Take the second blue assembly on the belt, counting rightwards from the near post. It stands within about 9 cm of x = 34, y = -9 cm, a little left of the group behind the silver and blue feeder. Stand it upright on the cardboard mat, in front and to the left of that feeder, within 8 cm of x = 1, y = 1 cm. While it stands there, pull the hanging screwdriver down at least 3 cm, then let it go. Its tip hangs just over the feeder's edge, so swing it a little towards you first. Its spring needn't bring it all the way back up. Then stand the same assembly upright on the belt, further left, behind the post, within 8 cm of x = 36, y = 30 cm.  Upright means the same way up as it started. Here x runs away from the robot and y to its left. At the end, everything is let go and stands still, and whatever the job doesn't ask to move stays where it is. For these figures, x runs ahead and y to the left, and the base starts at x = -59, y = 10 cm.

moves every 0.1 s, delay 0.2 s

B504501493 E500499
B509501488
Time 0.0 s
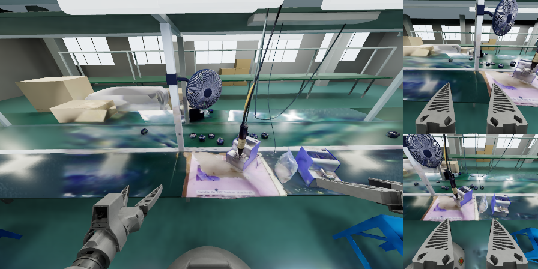C532 R588567305502564577600499498119e593540169 L440608331499535594600499501119e438558167 E500533

B513501483
B517502481
B519502480
B519502480
B519503481
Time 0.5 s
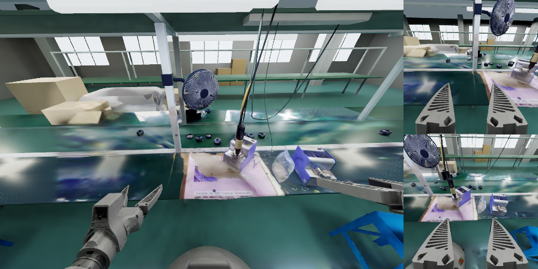C532 R591569304503564577600499497119e595542168 L443610332501535594600499500119e439560168 E500533

B519503481
B519503481
B520503481
B520503480
B520503480
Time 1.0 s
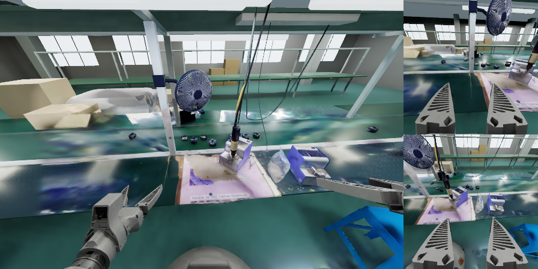C532 R590571300504564577600499496119e593544164 L442612329501535594600499499119e437561165 E500533

B520503480
B519503480
B519503481
B519503481
B519503481
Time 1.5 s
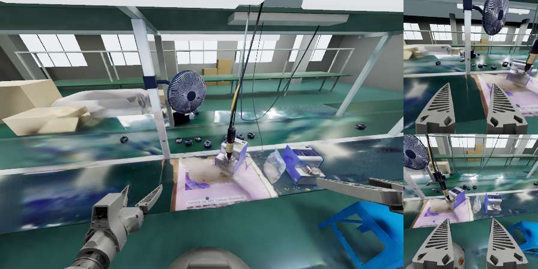C533 R593571300503564577600499497119e597545164 L445612328500534594600499500119e441562164 E500533

B519503480
B519503480
B519503480
B520502481
B520502481
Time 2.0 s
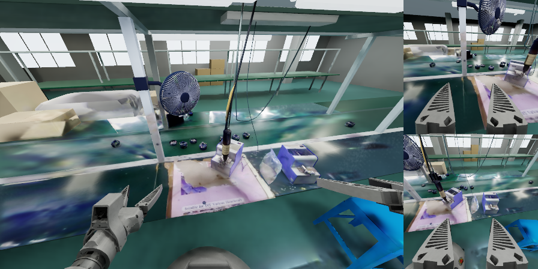C533 R592569303503564577600499497119e595542167 L443610330500534594600499500119e440559166 E500533

B520502481
B520501480
B520501480
B520501480
B520500481
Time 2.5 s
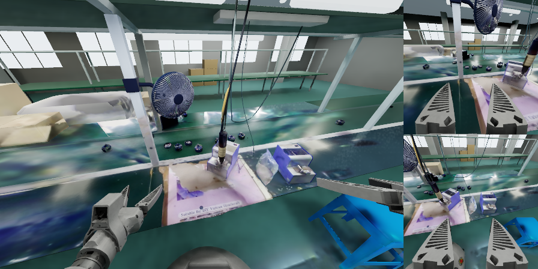C532 R591569303502564577600499498119e596543168 L442610330500534594600499501119e440560166 E500533

B520500481
B520500481
B520500481
B519500480
B519500480
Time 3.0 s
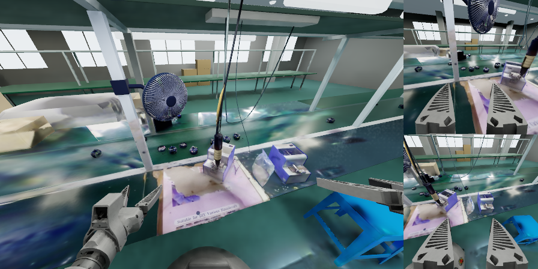C532 R591573301503564577600499497119e595546165 L442614328500534594600499501119e439564164 E500533

B519501480
B520501480
B520501481
B520501481
B520500481
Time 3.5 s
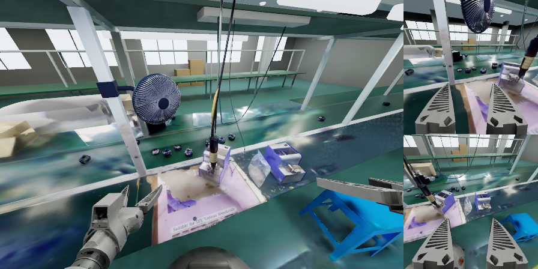C532 R593569303503564577600499497119e597542167 L445610330500534594600499500119e442559166 E500533

B520500481
B520500480
B520500480
B520501480
B520501480
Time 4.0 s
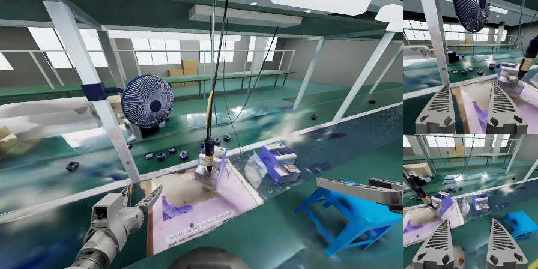C532 R588572302503564577600499497119e592546166 L439613329500534594600499501119e437563165 E500533

B520501481
B516500486
B511500492
B507499496
hold
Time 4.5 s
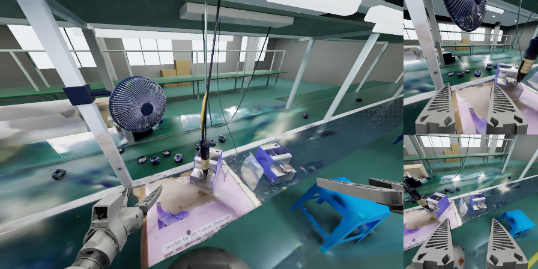C532 R590569302502564577600499498119e595543166 L442610329500534594600499501119e440560164 E500533

hold
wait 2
L501504509
L503507517499501500500
L505514531497502501500
L506517542496503501500
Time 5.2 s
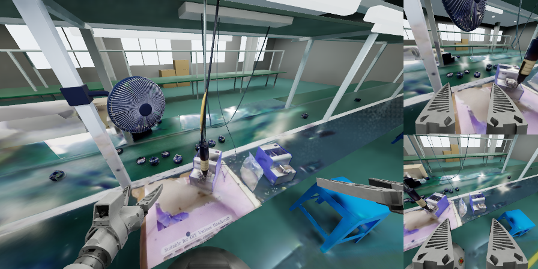C532 R590568300502564577600499498119e595541164 L442610329500535594600498500119e438565168 E500533

L508519553496504501495
L509519558496504501495
L510518560497504501494
L510517561497504501500
L509518560496504501500
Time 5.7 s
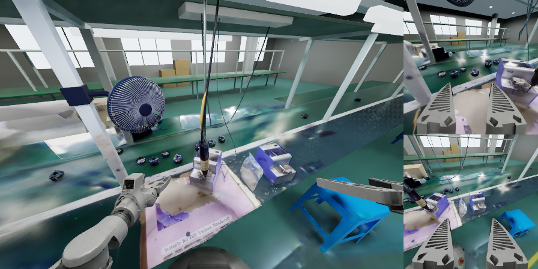C532 R590568300502564577600499498119e595541164 L447621353505543590600500494112e433592193 E500533

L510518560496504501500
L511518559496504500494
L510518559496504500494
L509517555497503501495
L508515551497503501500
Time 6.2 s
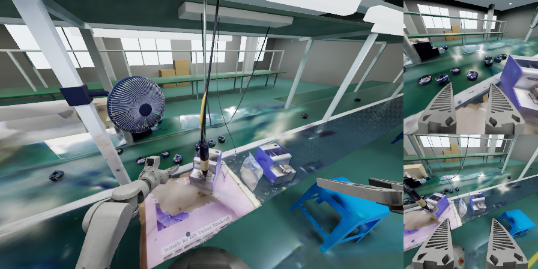C532 R590568300502564577600499498119e595541164 L452632381511550586599500488104e429604227 E500533

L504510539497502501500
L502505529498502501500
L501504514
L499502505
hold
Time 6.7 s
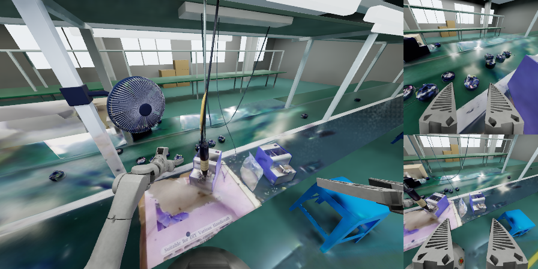C532 R590568300502564577600499498119e595541164 L454638398513553584599500484103e427605247 E500533

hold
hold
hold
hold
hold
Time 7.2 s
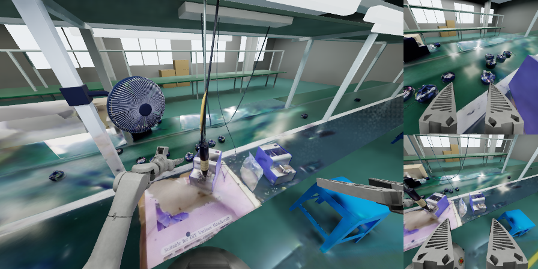C532 R590568300502564577600499498119e595541164 L454638398513553584599500484103e427604248 E500533

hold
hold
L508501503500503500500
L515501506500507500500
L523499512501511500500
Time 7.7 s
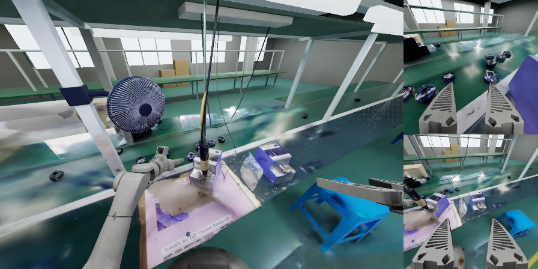C532 R590568300502564577600499498119e595541164 L456638398515554583598500482103e426604250 E500533

L529497516501514500500
L531497518501515500500
L530496520501514500500
L529503524501512500500
L528508529502510500500
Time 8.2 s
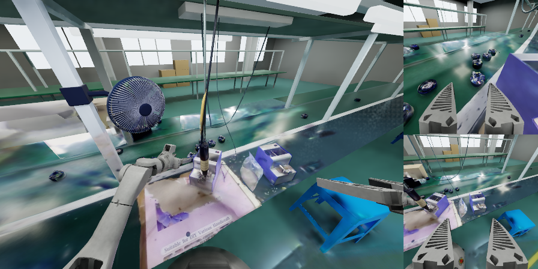C532 R590568300502564577600499498119e595541164 L471640404534554577591500459103e421599259 E500533

L521515532502505499500
L515519534
L512515526
L509508520
L504502512501500500460
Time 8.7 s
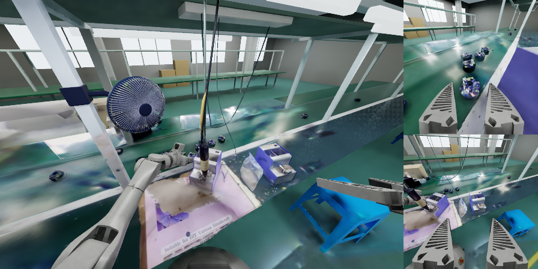C532 R590568300502564577600499498119e595541164 L482649417542554574587499451103e422595272 E500533

L501499506501500500460
L500497503501500500465
L501498502501500500475
L501498502501500500475
L501498502501500500475
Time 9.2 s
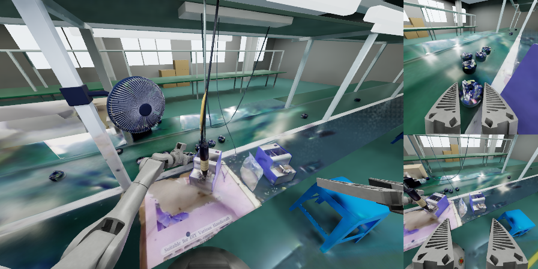C532 R590568300502564577600499498119e595541164 L483651420541553574587499451074e424594276 E500533

L497493498
L494488494
L489484488
L488481484
L490483486
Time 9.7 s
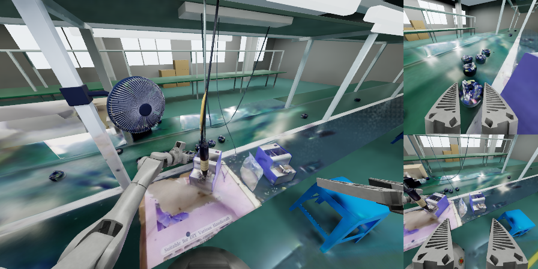C532 R590568300502564577600499498119e595541164 L481645418541552575587501451074e423594274 E500533

L492488488
L496495493
L499501496
L500502498
L500502498
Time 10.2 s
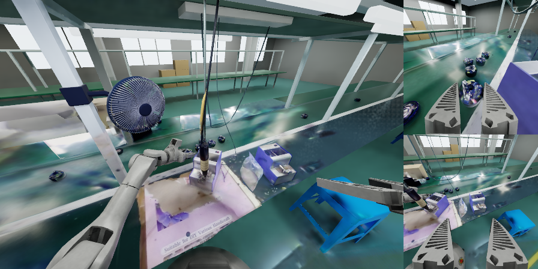C532 R590568300502564577600499498119e595541164 L478639414541552575587501451074e420595270 E500533

L500502498
L500502498
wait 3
R493503505501497501500 L496500491500499500490
R486506509502494501500 L492500483500498500490
R474509516503488502500 L485502468499496501490
R466512520504485503500 L480503457499494501490
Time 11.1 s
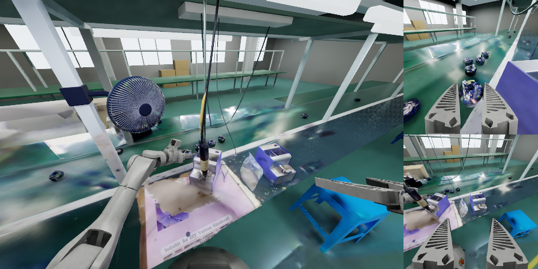C532 R588569302499563578600500501119e598545167 L476638411541552575588500452074e419596264 E500533

R461513523505483503493 L478505447499494500490
R460512523505483502493 L478507442499494500490
R460511523506483502493 L477507440498493500490
R460511523506483503500 L477507439498493500490
R461510524506483503494e507531532 L485507438499494500490
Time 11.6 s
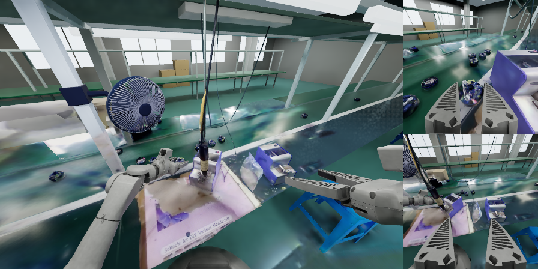C532 R570576313474556578596505529111e606562180 L464637387532552579593500463074e417600240 E500533

R462509524506483503500e505521526 L492508436499494500490
R461508523506483503495 L507507439499496500490
R462508523506483503500 L518507441
R462508524506483503494 L530507445
R462509524506484503500e517499525 L534508449
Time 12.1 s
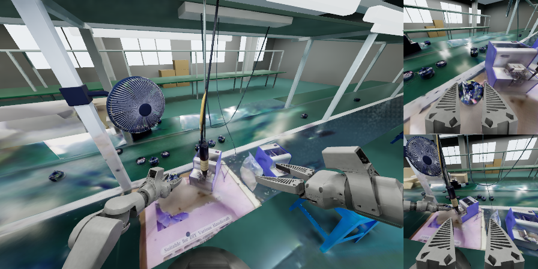C532 R550583324448548571582506557102e609576195 L463639357526553581595500470074e421597210 E500533

R462509524506484503494e521495528 L529514459
R463511522505483503500 L521519468
R464510524506483503495 L512518481
R464509525507483503500 L505514491
R465508525507484502495 L501507498501499500528
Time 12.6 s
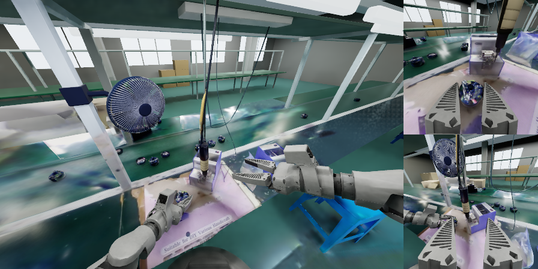C532 R531590335426538556562506578093e616578211 L477646338526554580595499470074e425590192 E500533

R468507526507484502500 L499501501501499500528
R476503522506487501500 L499499502501499501524
R485498521506492500500 L499499502501499501505
R492497512504496500500 L497493493
R498495507503499500500 L494488485
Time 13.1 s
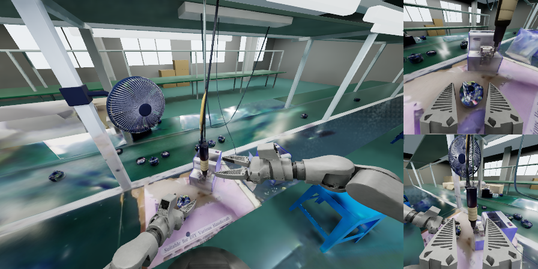C532 R515596343413531538541502591089e622578231 L477648338525554581596500471100e425587189 E500533

R499498502 L490481472
L489476463
L492480466
L495486472
L499493485
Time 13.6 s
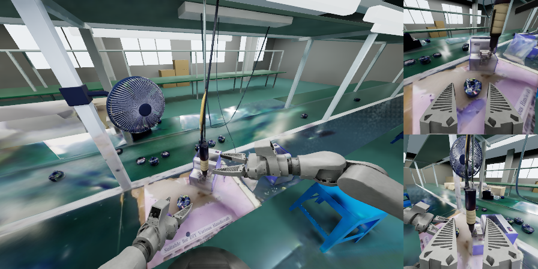C532 R515595345413531538540500591089e622578235 L472639325524553581596501471100e423577179 E500533

L501498494
hold
L501498501
L501498501
L501498501
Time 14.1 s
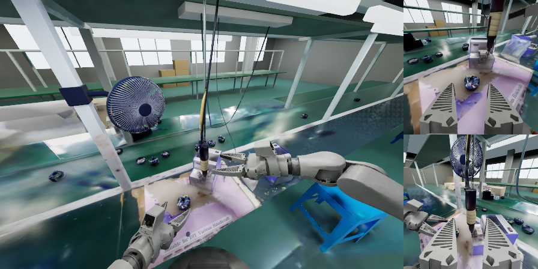C532 R515595345413530538540500592089e621578236 L472637322524553581596500471100e422571175 E500533

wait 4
R493503503500500500495
R487506505500500500495
R479506510501500500493
R473508514501500500495
R472506517501500500493
R472504518501500500495
R477502515501500500495
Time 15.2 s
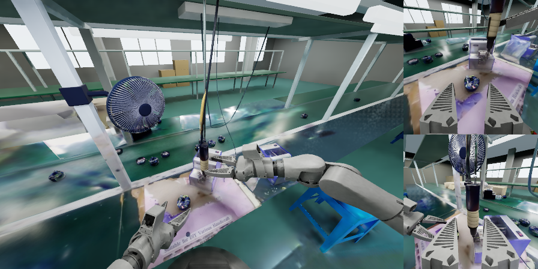C532 R503601349413531538540500592077e618582242 L472637322524553581596500471100e422571175 E500533

R482501512
R491501507500500500460
R498499503500500500460
R501501501500500500471
R500501499499500500482
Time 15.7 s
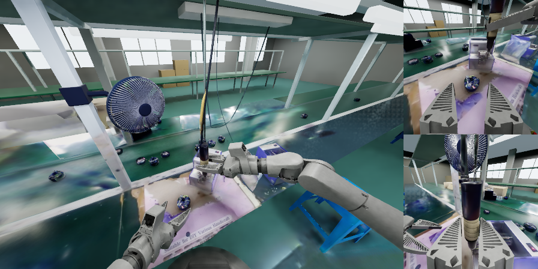C532 R496602353413530538540499592043e613587249 L472637322524553581596500471100e422571175 E500533

R499501499499500500482
R499501498499500500482
R501500491
R503500484
R504505476
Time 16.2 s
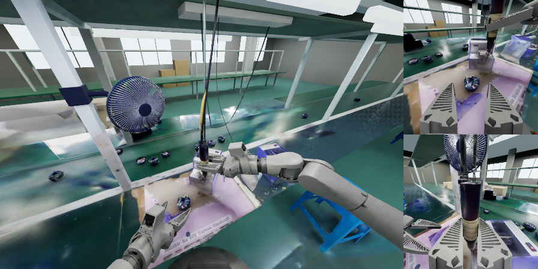C532 R496602352413530538540499592043e613587247 L472637322524553581596500471100e422571175 E500533

R504509471
R503520479
R501530490
R501528496
R500521498
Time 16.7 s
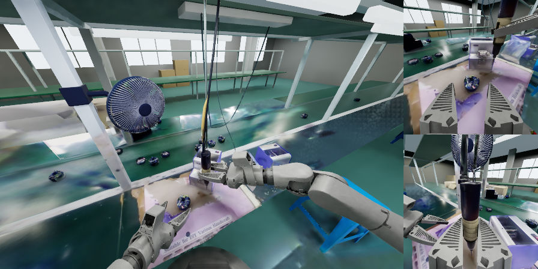C532 R498609344413531538540499592043e616586239 L472637322524553581596500471100e422571175 E500533

R500511500
R500504500
hold
hold
hold
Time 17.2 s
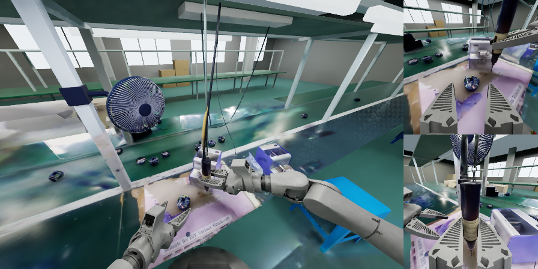C532 R498614343413531538540500592043e614587237 L472637322524553581596500471100e422571175 E500533

R499493499
R499485499
R500473501
R500467502
R498475513
R496486524
R496492526
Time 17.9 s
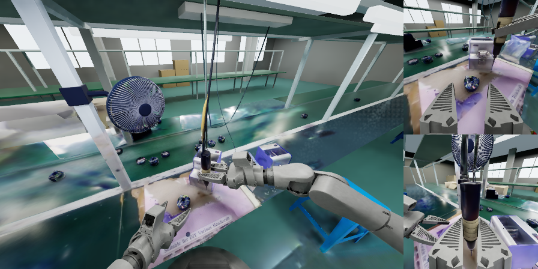C532 R497604344413531538540500592043e615586240 L472637322524553581596500471100e422571175 E500533

R496493524
R498497514501500500540
R500498507501500500540
R500499502500500500534
R500499501500500500511
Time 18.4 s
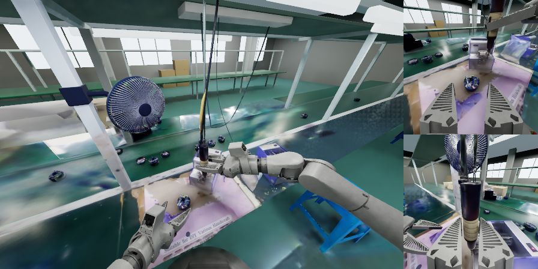C532 R496602353413531538540500592075e612588248 L472637322524553581596500471100e422571175 E500533

hold
hold
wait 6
R508497497 L502505506
R515494494 L504509512
R526491488 L505517519
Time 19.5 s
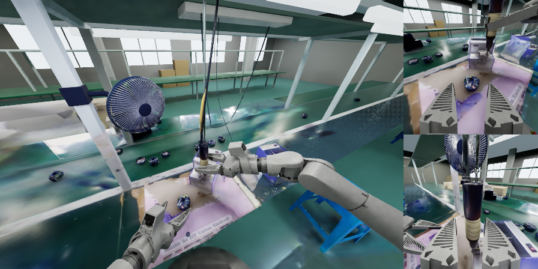C532 R497601353413531538540500592085e614586247 L473637323525553581596500471100e423573176 E500533

R533488483 L505522525
R536491479 L505523528
R535493478 L505522528
R527497481 L502517522
R519499485 L500512516
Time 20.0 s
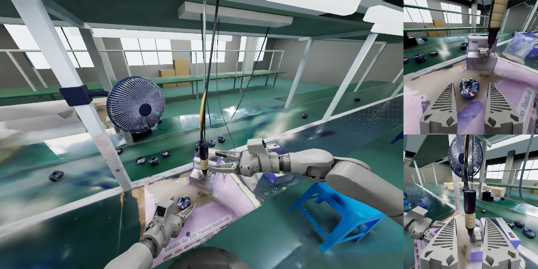C532 R514594347413530539540498592085e620580238 L478647334526553581596499470100e425584185 E500533

R509500492 L498507508499500501460
R502500497 L497504502499500501460
R500498500 L497503499499500500467
R500497500 L498504498499500500478
R500497500 L498504498499500501478
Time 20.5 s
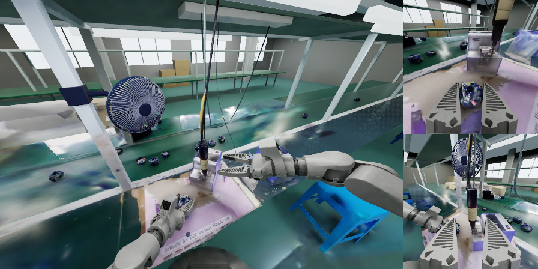C532 R519594343413531538540500592085e622577232 L478648338526553581595500470071e426589191 E500533

R500498500 L498504499499500501478
L494499498
L491493496
L487485495499499500480
L485481493499500500486
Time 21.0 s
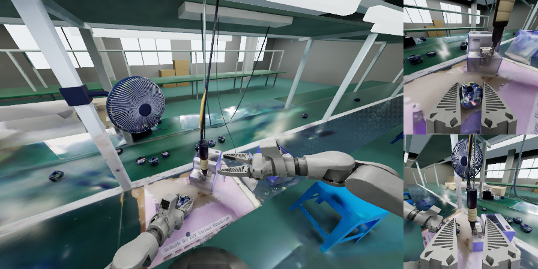C532 R519594343413531538540500592085e622577232 L477647338525553581595500470066e425589190 E500533

L488480495500500500486
L492485495500500500486
L496493497
L499499498
hold
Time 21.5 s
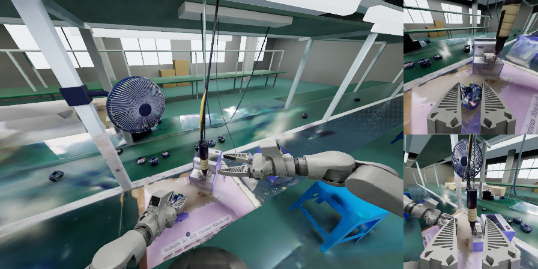C532 R519594343413531538540500592085e622577232 L471639336525553581596501471063e423585187 E500533

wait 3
L489500498
L478499497
L461498495500498500490
L449499494
L441500492500497499490
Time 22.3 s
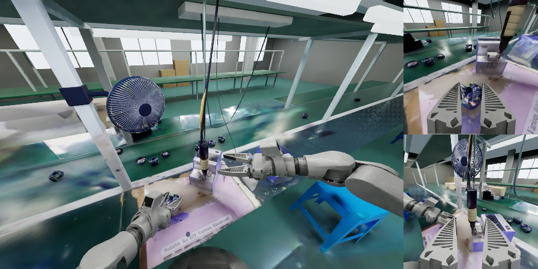C532 R519594343413531538540500592085e622577232 L461639335524553581596501472063e422581184 E500533

L438500491
L437500491500497499490
L437500492
L437500492500497500490
L436499493
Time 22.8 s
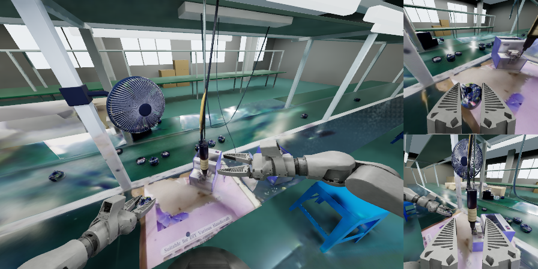C532 R519594343413531538540500592085e622577232 L428639330521554582597499476063e419574178 E500533

L436498494501498500490
L435498495501497500490
L435498496
L435498497501498500490
L436498509
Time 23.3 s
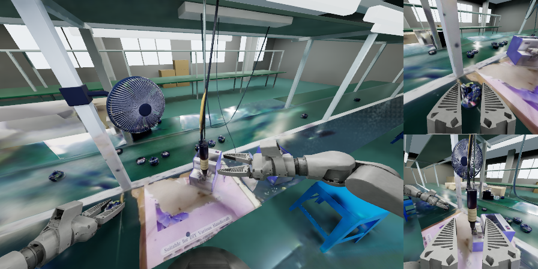C532 R519594343413531538540500592085e622577232 L394639326517554583598499481063e412571181 E500533

L438499520501501501490
L448497540501504501490
L456496554501506501490
L468495566502507501490
L474495570502506502490
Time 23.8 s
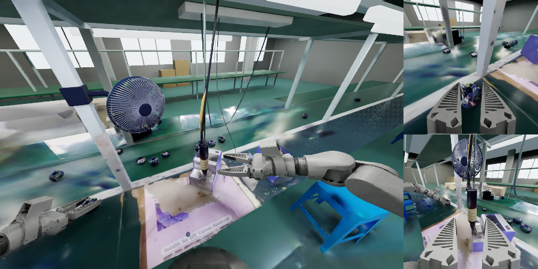C532 R519594343413531538540500592085e622577232 L367641337520554582598498478063e398571199 E500533

L485495573502505502490
L492494574502504502490
L502493573503502502490
L509493573503500501490
L511499565
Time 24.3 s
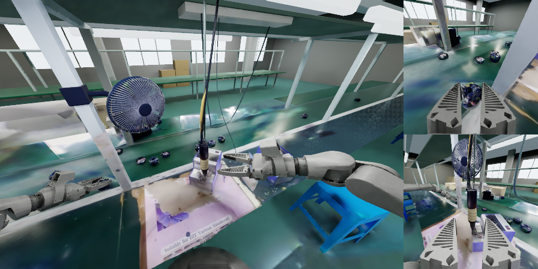C532 R519594343413531538540500592085e622577232 L363645370526555579595498470063e387572232 E500533

L507503555
L504505536
L501506521
L500506508501500501539
L499506502499500501539
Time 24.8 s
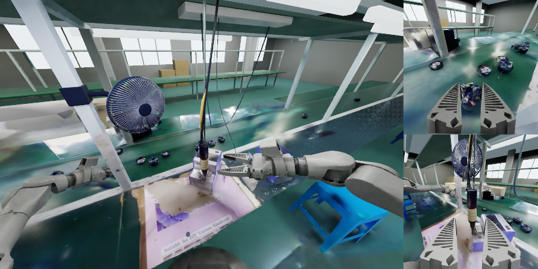C532 R519594343413531538540500592085e622577232 L368647391526552581595499470063e388573252 E500533

L500503500499500501528
L500501500500500501506
L499502500
L498501500
hold
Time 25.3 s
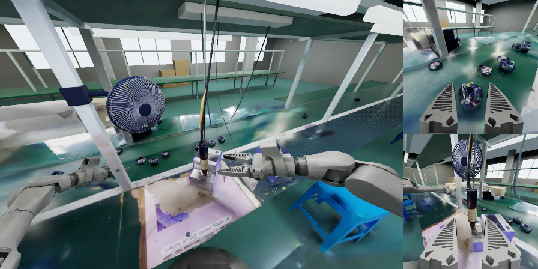C532 R519594343413531538540500592085e622577232 L368649392526553581595499470100e389573254 E500533

L497495494
L496489487
L493484475
L492480467
L492480462
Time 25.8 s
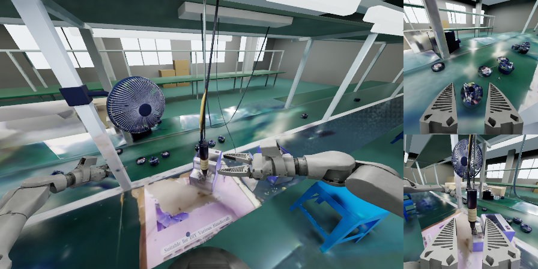C532 R519594343413531538540500592085e622577232 L366643388525552582596500471100e387572248 E500533

L494482460
L496488468
L499494476
L501497487
L502501494
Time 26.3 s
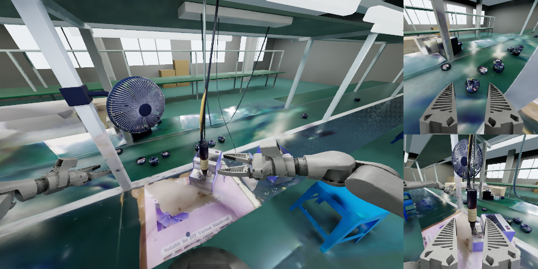C532 R519594343413531538540500592085e622577232 L361633373525553581596501471100e385569233 E500533

L502501498
hold
hold
hold
hold
hold
